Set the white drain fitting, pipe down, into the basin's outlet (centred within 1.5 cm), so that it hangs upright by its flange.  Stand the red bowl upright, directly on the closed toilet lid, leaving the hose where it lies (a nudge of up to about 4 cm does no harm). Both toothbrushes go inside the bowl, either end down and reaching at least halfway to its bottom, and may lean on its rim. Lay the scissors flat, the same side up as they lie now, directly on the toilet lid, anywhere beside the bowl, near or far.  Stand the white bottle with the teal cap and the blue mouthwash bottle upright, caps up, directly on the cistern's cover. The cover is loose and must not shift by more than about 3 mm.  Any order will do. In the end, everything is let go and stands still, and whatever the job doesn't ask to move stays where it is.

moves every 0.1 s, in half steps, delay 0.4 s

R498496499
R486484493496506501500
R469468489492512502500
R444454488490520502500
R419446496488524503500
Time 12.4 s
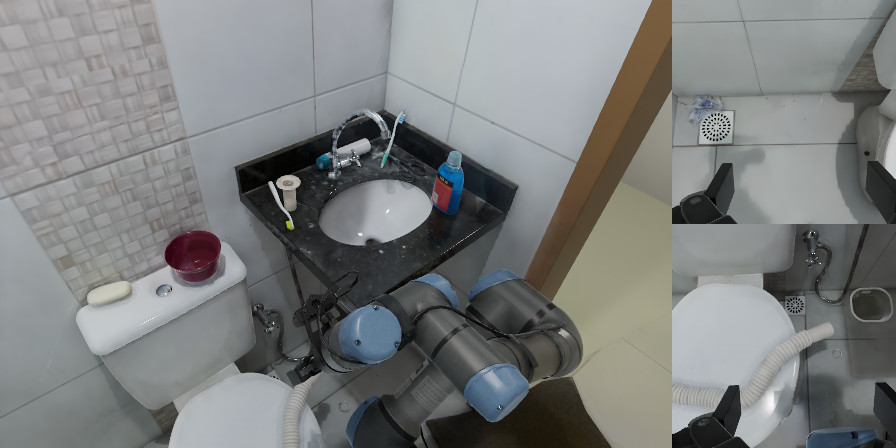C543 R492693361472588538580499561088 L355693296471588538580500560088

R394442512487528505500
R372444540485528507500
R353452575486530511500
R346464614489530515500
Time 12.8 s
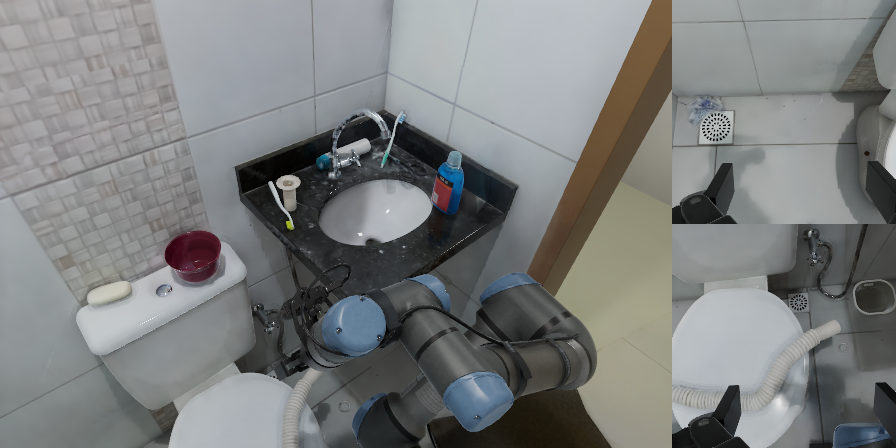C543 R486687359474590536584503554088 L355693296471588538580500560088

R351478654491530516500
R368490684493528516500
R391504706497526515500
R420512705499524515500
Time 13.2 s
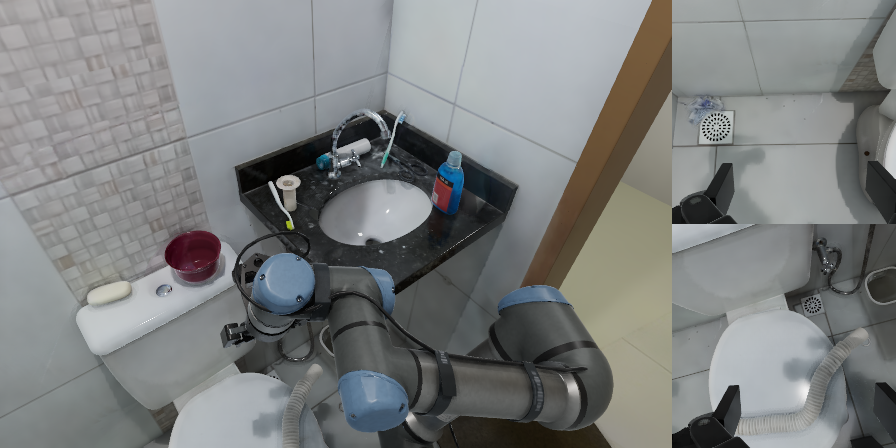C543 R466678365476591533591510540088 L355693296471588538580500560088

R449518688503520512500
R472516652502514510500
R486514600501508506500
R494506546
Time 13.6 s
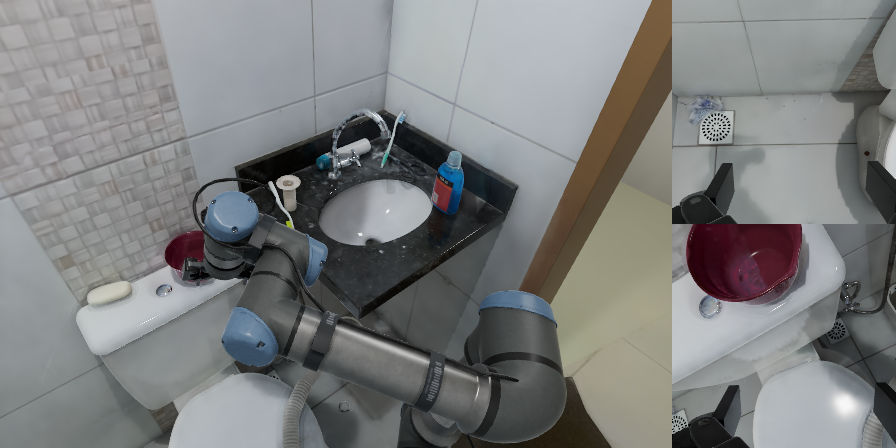C543 R440676400472590534595522520088 L355693296471588538580500560088

R498502511
hold
hold
hold
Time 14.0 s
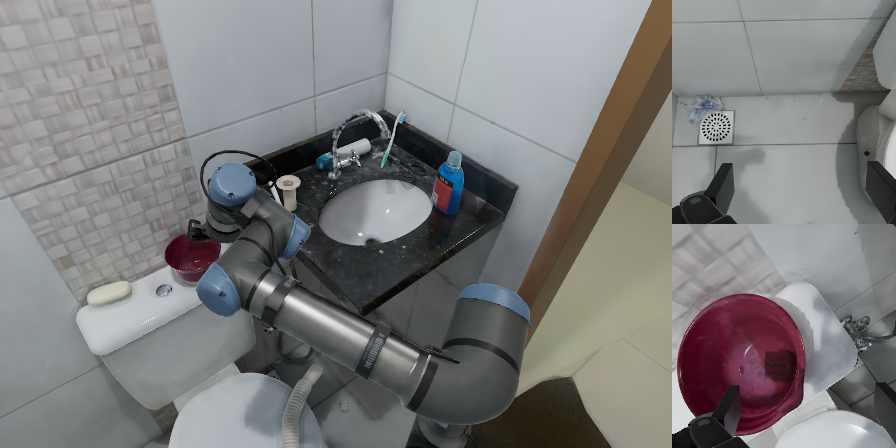C543 R434678425470588538595527512088 L355693296471588538580500560088

R497506505500500500487
R494514510500500500487
R491524514500500500472
R491528516500500500484
R491530516500500500472
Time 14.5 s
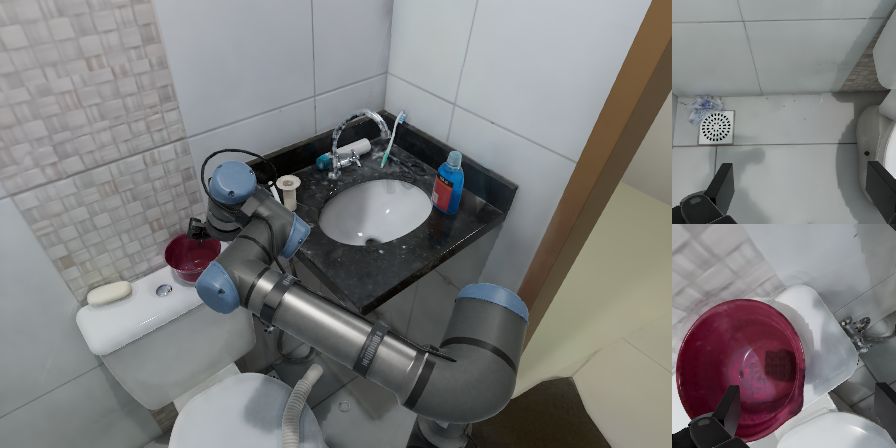C543 R434678426470588538595527512088 L355693296471588538580500560088

R491528514500500500486
R494520510500500500487
R494518508500500500488
R494520510500500500488
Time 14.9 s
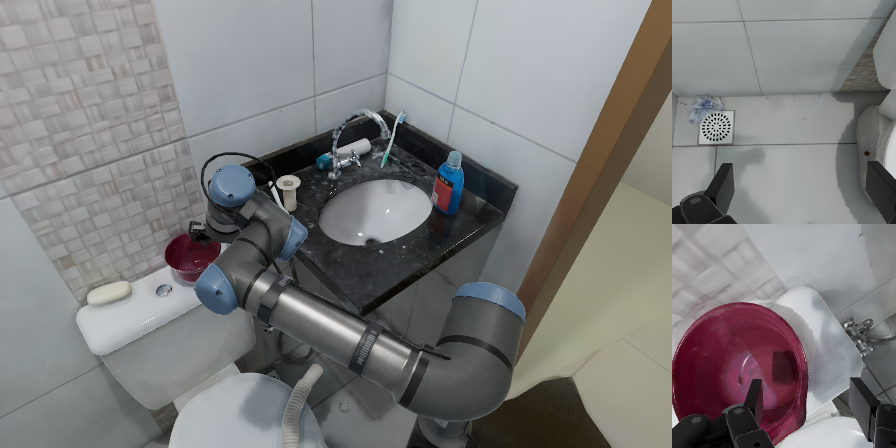C543 R433682428470588538595528512060 L355693296471588538580500560088

R494520510500500500488
R496518509
R496516507
R496516507
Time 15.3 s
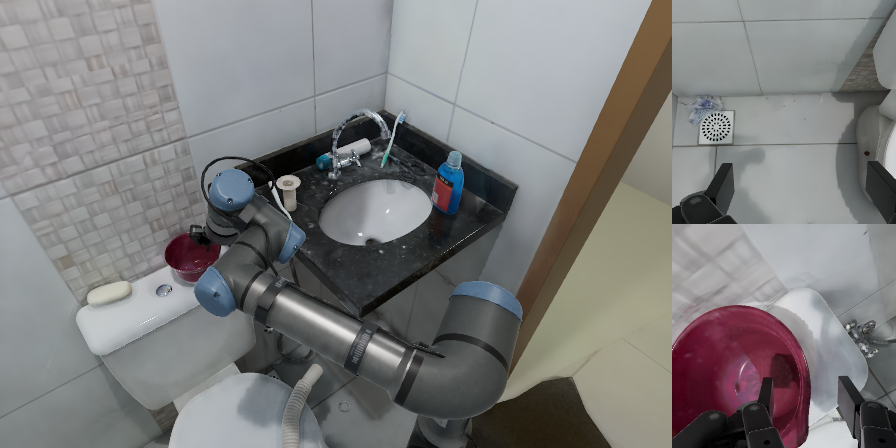C543 R431685429470587538595528512041 L355693296471588538580500560088

R497510505500500498466
R499504502500500498466
R500502500500500500467
R500502500500500500483
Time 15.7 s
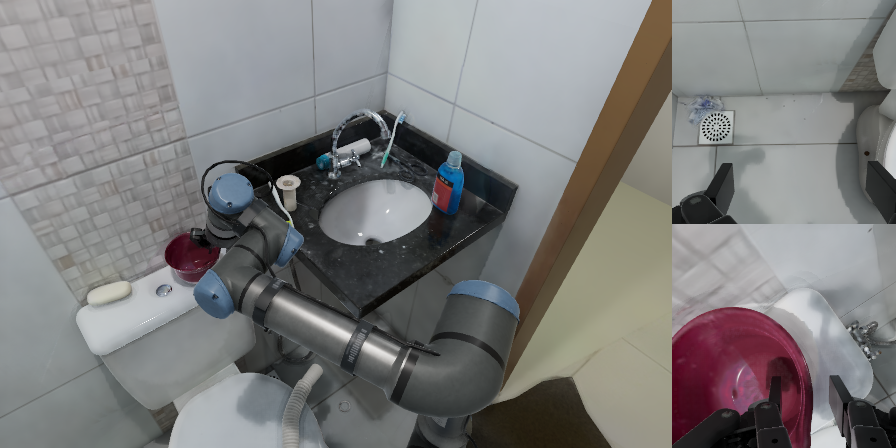C543 R430688431469587538595528512034 L355693296471588538580500560088

R500502500500500500494
R500502500500500498494
R500502500500500500494
hold
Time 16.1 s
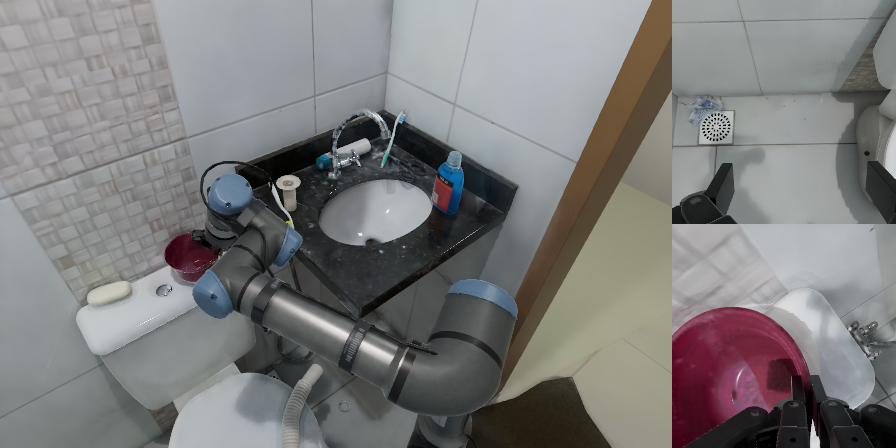C543 R430689431470587538595528512007 L355693296471588538580500560088

hold
hold
hold
R501494498
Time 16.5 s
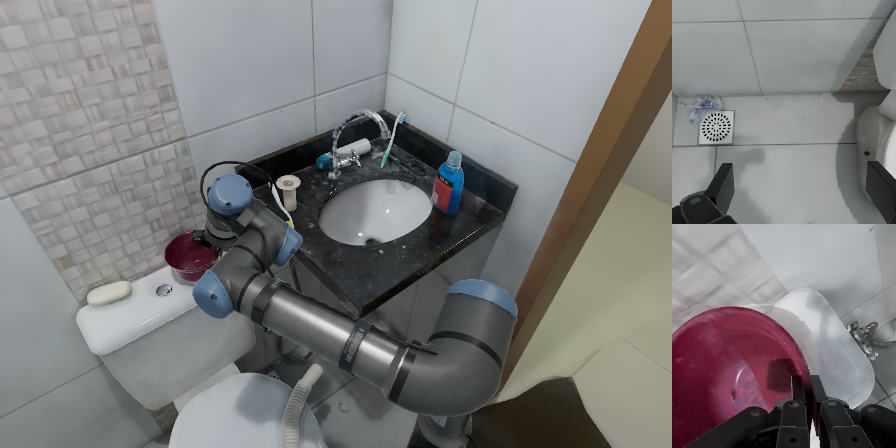C543 R430689431470587538595528512007 L355693296471588538580500560088

R503484495
R505474495
R504466493
R504466493
R504468493
R503480495
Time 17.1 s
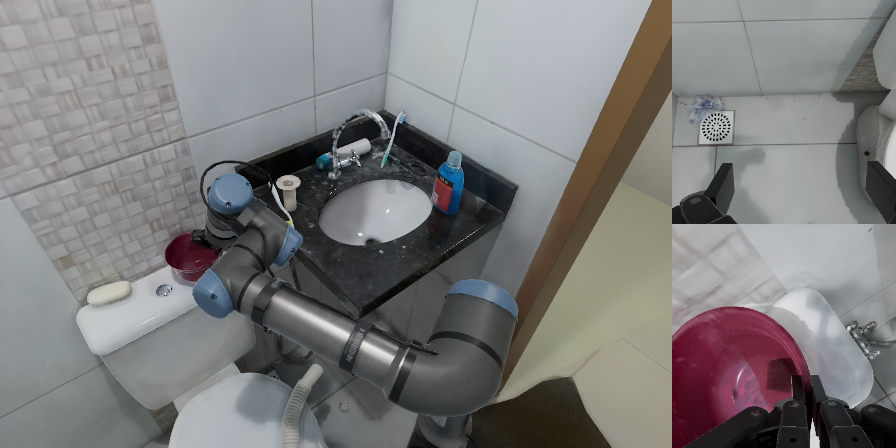C543 R431688431470588538595527512007 L355693296471588538580500560088

R501488498
R500496500
R500496500
R500496500
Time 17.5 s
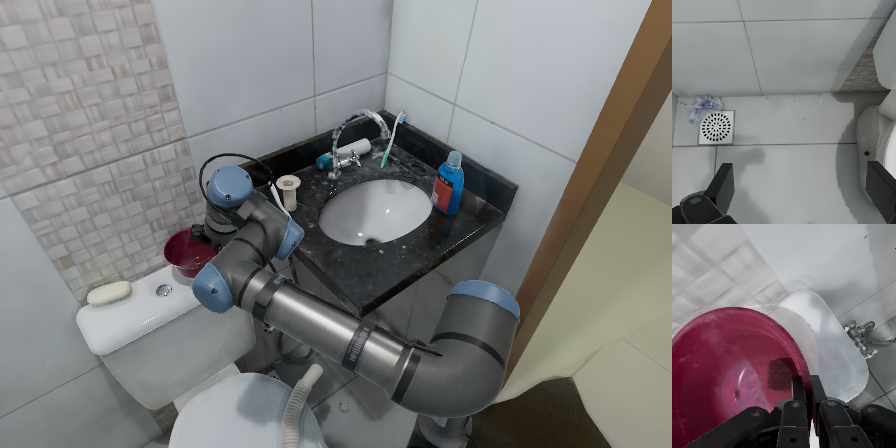C543 R431683430470588538595527512006 L355693296471588538580500560088

hold
hold
hold
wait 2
R494502481500490502495
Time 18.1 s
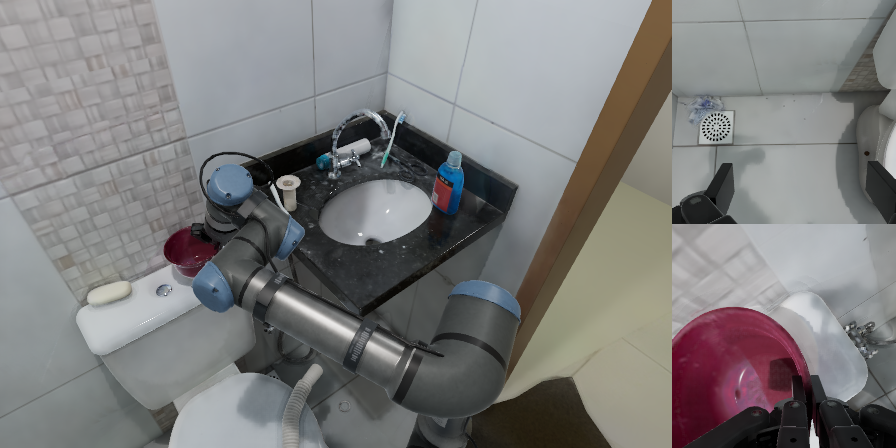C543 R431683430470588538595527512006 L355693296471588538580500560088

R484508430500466510495
R478516368503436520495
R482518326509418529495
R493516327513418530495
R501512372512440524495
R502506438507470511495
R500502484500492502495
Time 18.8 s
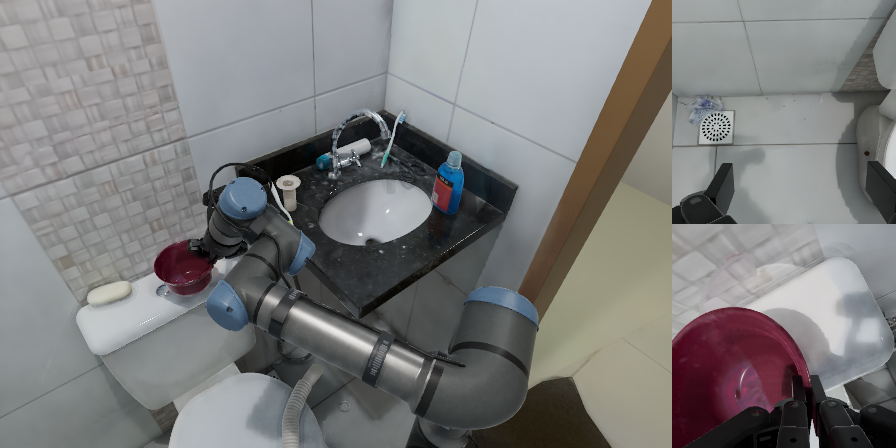C543 R429684419459585532590533529006 L355693296471588538580500560088

hold
hold
hold
hold
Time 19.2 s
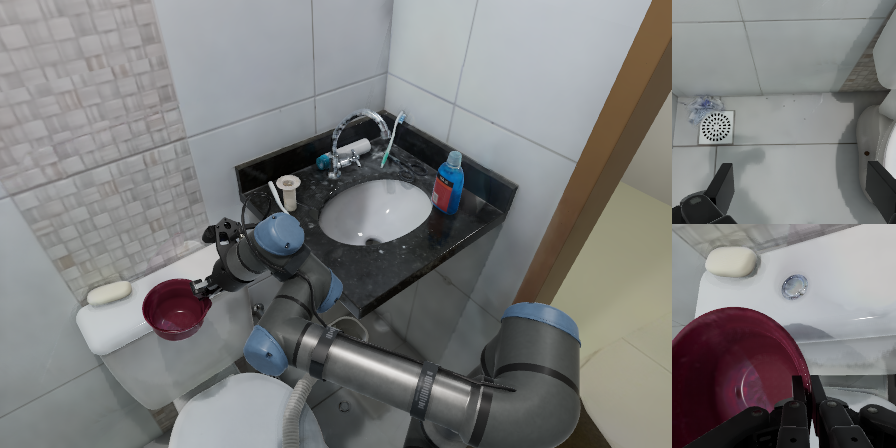C543 R428686395437576516565541563006 L355693296471588538580500560088

R488538493501494496495
R463630472501476487495
R444748435503452477495
R459700446502462481495
R480732422501454479495
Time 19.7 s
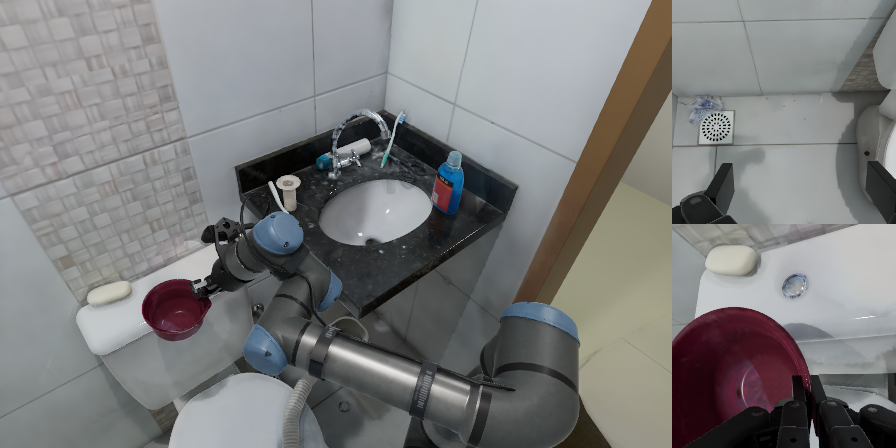C543 R428686395437576516566541563006 L355693296471588538580500560088

R506746408497450480495
R511724415497454480495
R528668428497464486495
R527608449498474492495
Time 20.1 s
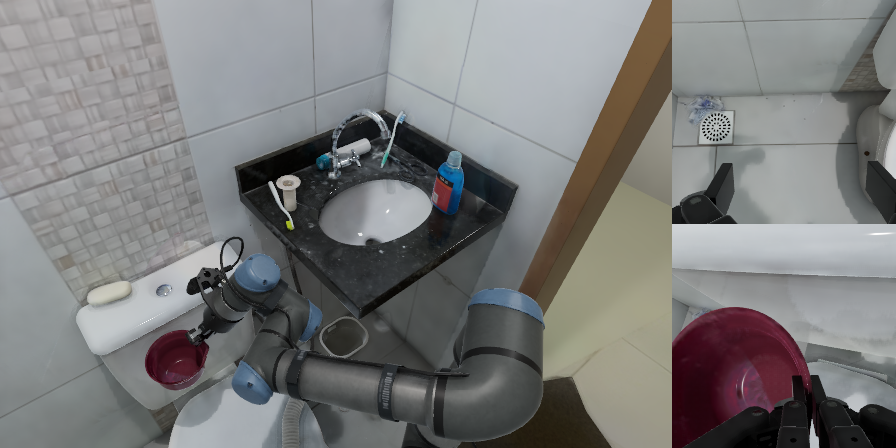C543 R421720386444583504554534577006 L355693296471588538580500560088

R525594455498478492495
R505522487500494498495
hold
hold
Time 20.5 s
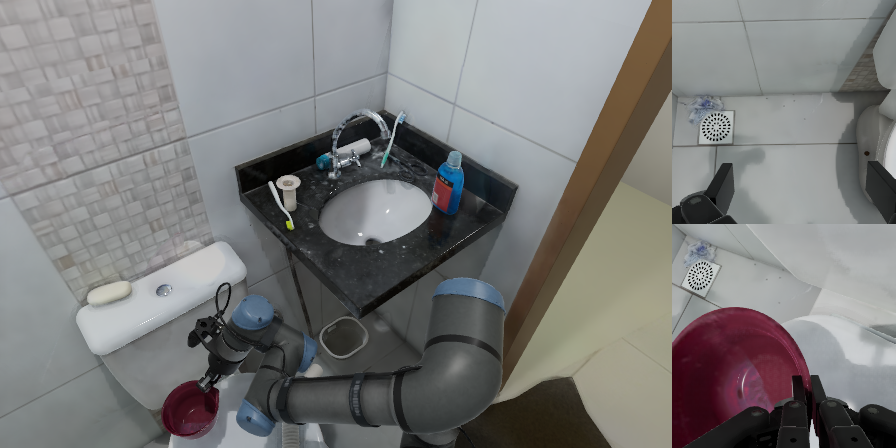C543 R422751375452587491539530587006 L355693296471588538580500560088

hold
hold
R500508500
R500516500497500503495
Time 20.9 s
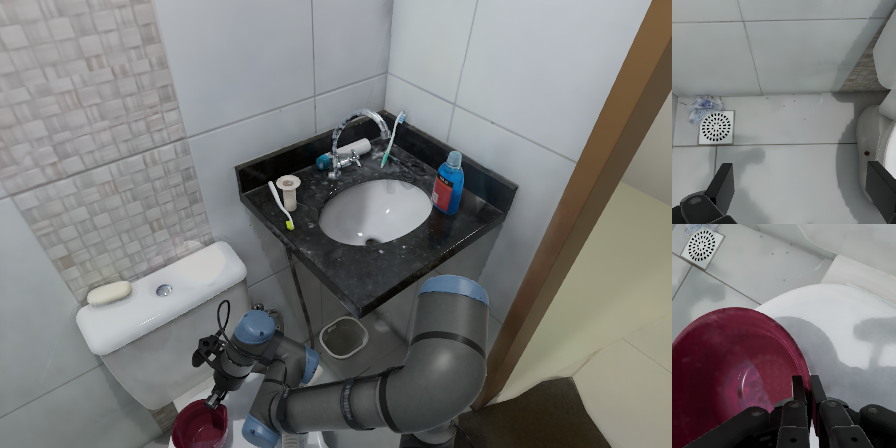C543 R426763369456589486531530590006 L355693296471588538580500560088

R500524500
R502528500495500503495
R500526500
R500524500
R500518500
R502516500
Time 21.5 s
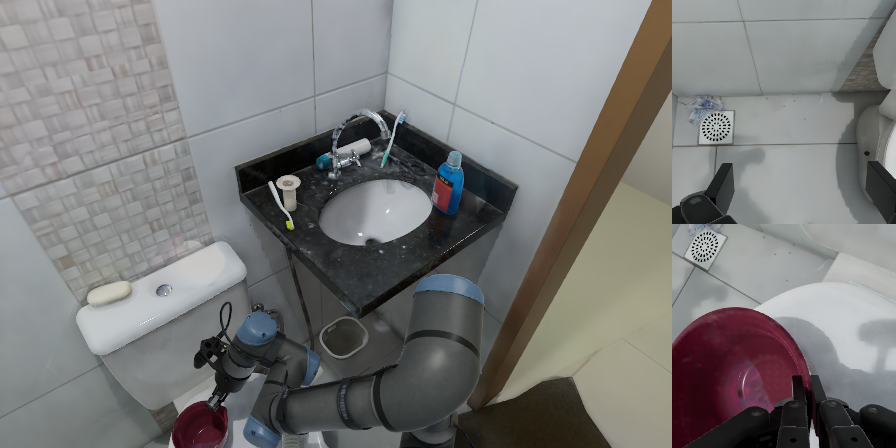C543 R425765369455588484531532590006 L355693296471588538580500560088

R502510500
R500506502
R500502502500500498523
R500502500500500498523
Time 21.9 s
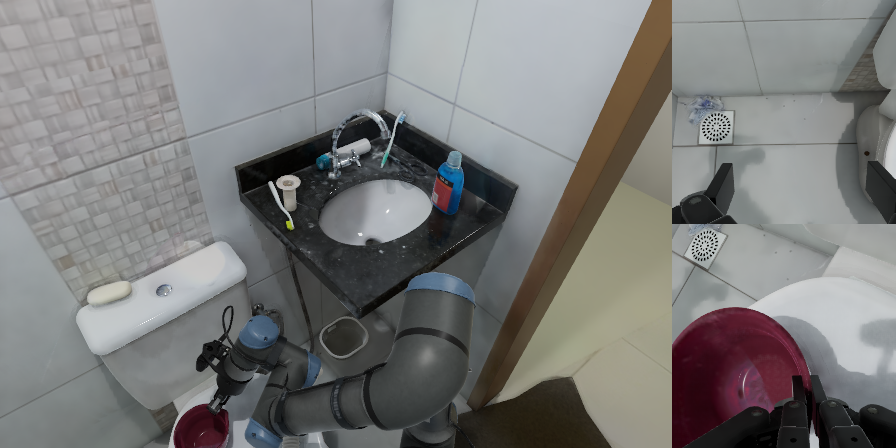C543 R425769369455588484531533589006 L355693296471588538580500560088

R500500500500500500523
R500500500500500500511
hold
hold
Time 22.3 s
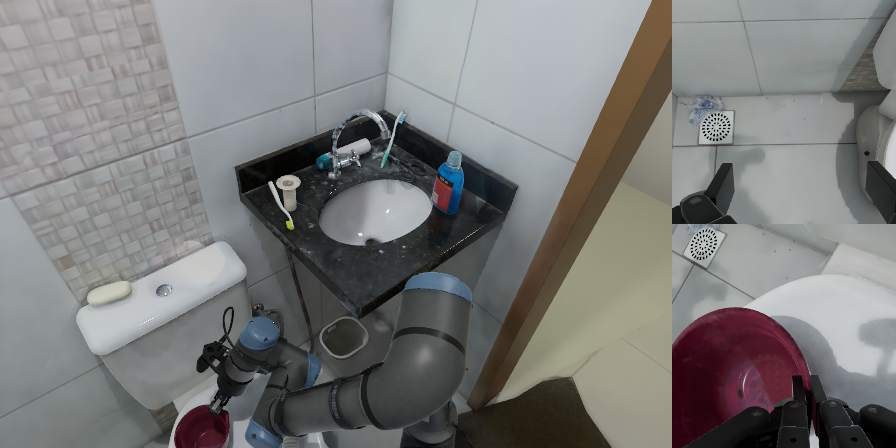C543 R426770369455588483531533589012 L355693296471588538580500560088

hold
hold
hold
hold
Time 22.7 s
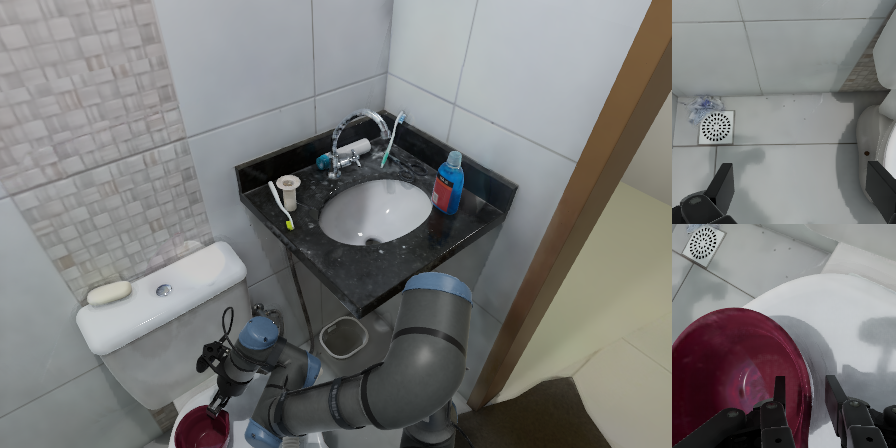C543 R426770369455588483531533589029 L355693296471588538580500560088

hold
R502492501
R507486503
R512478506
R513476505
R513474505
R513474505
R513474505500500502522
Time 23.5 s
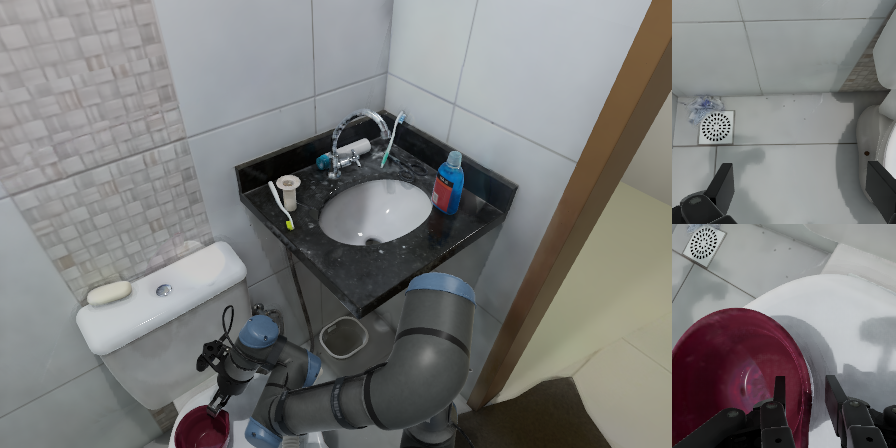C543 R426769369455588483531533589029 L355693296471588538580500560088

R513474505500500502522
R512478506500500500540
R512482506500500498535
R505488503500500500525
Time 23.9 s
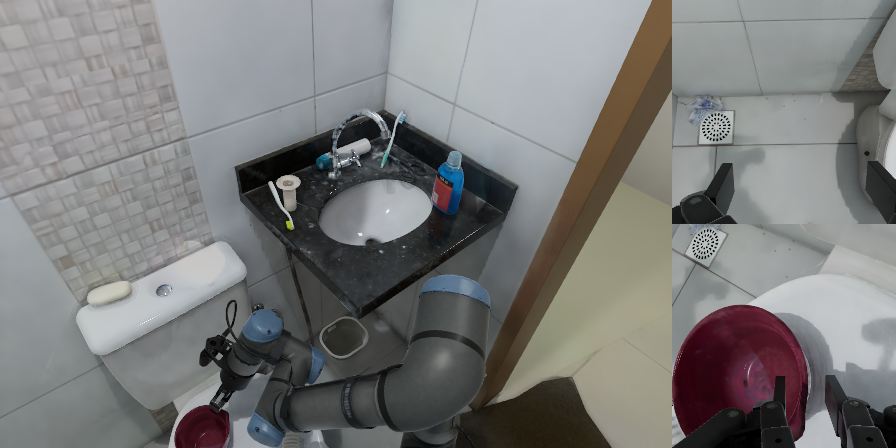C543 R429764370455588483531533589029 L355693296471588538580500560088

R502494501500500500517
R500500500500500500505
hold
hold
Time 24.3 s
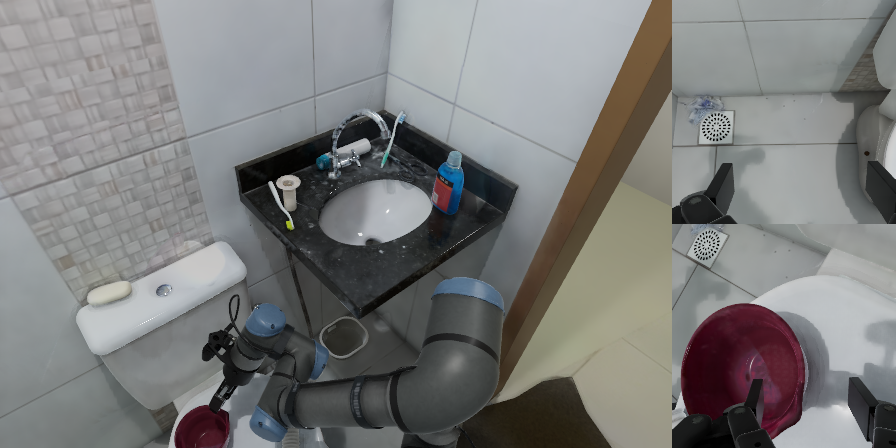C543 R431760371455588483531533589066 L355693296471588538580500560088

hold
R495486515502506500500
R482442557508524498500
R472374617516548498500
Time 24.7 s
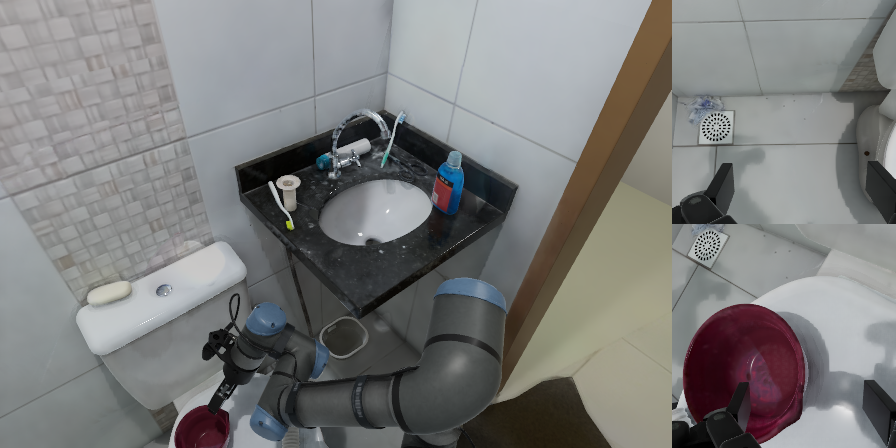C543 R431760371455588483531533589076 L355693296471588538580500560088

R479300665525570500500
R507240691528584506500
R517316625519558504500
R544296621518560508500
R576272616519566512500
R569290603518558514500
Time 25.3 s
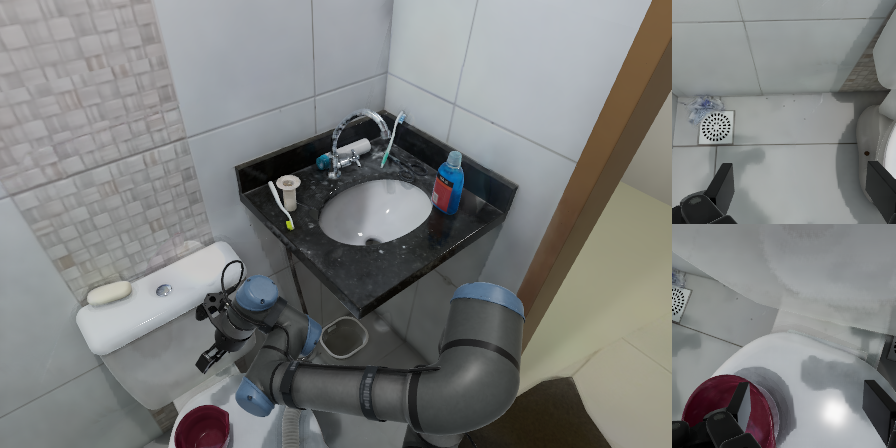C543 R427736392454589507557523579076 L355693296471588538580500560088

R585318577515550513500
R587344558515542511500
R591334557515544513500
R545428525508520506500
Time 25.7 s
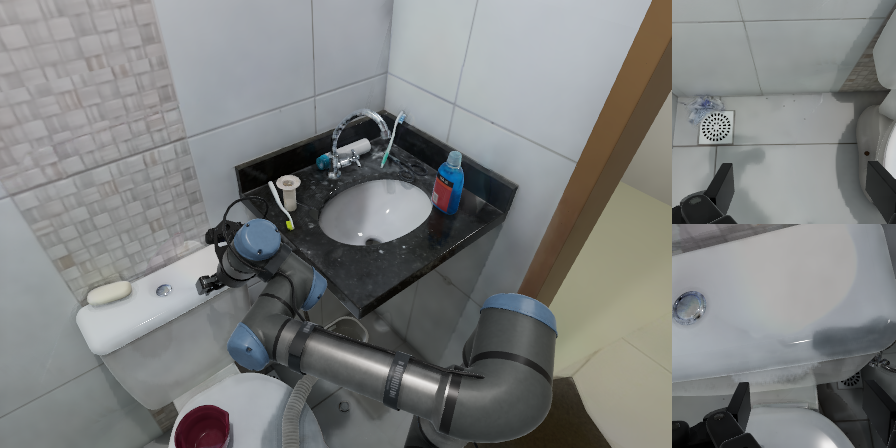C543 R436695415458583537584519551076 L355693296471588538580500560088

R512482506
hold
hold
hold
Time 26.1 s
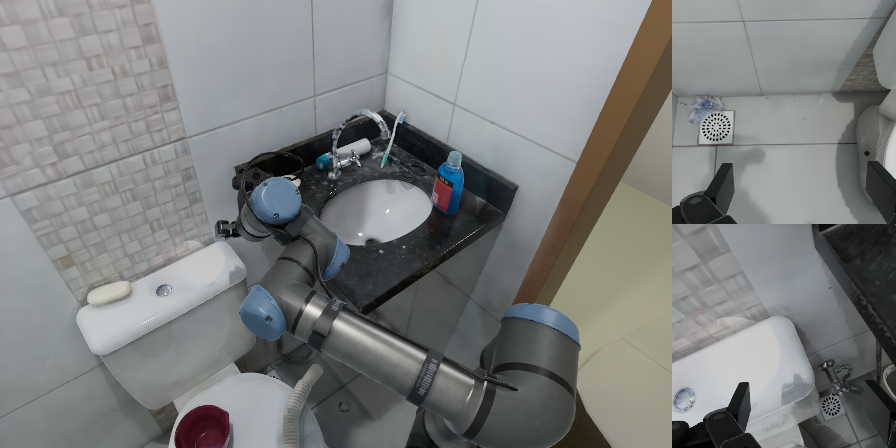C543 R450668426464576554593522531076 L355693296471588538580500560088

R503496505500502498500
R508486519497506495500
R515468540494514491500
R526456558493520487500
R537446572492526483500
R549444577490528482500
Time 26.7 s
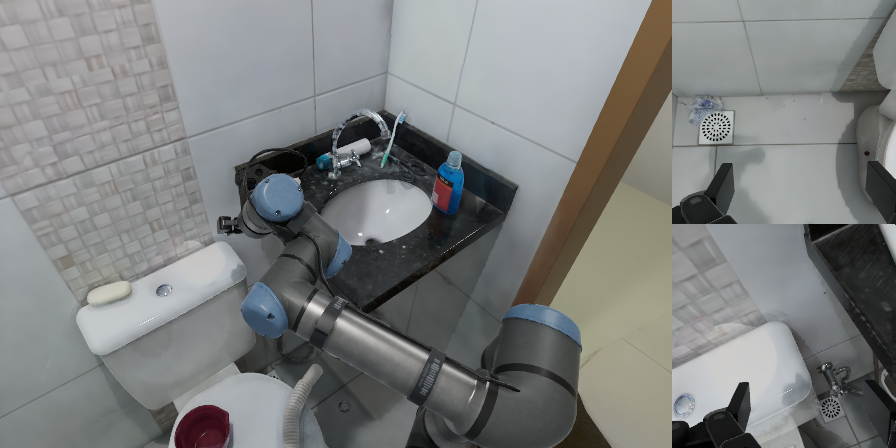C543 R451667426465576554593522530076 L355693296471588538580500560088

R557444577490530482500
R564450572490528482500
R566458563490526482500
R563466551490524484500
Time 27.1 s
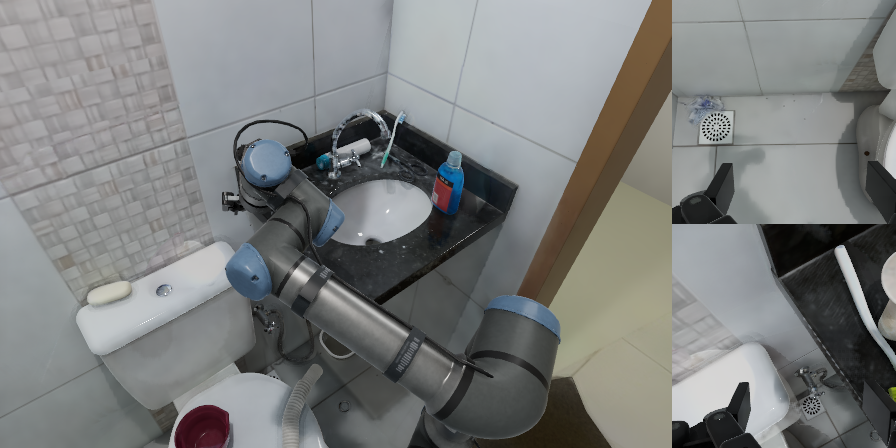C543 R456658437479581554598515516076 L355693296471588538580500560088

R552476539493520487500
R534486525496512493500
R515494511499506496500
R505500503
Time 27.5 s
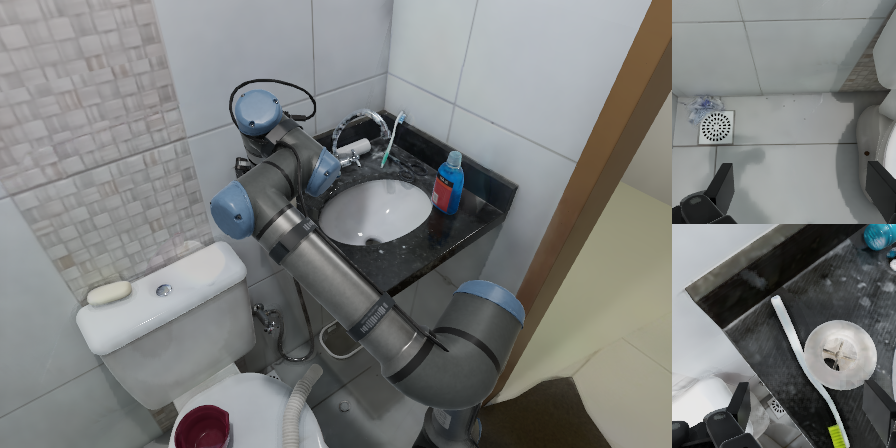C543 R467649449497586551600504499076 L355693296471588538580500560088

hold
hold
hold
hold
